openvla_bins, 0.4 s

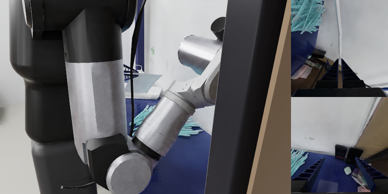R 306 50 646, 66 38 64, 56 31 -77, 103. L -35 -83 880, 98 6 21, 2 -98 19, 11. Camera 515, 0 -92 -39

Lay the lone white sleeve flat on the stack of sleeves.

128 128 128 128 128 128 255 135 134 170 150 90 122 0
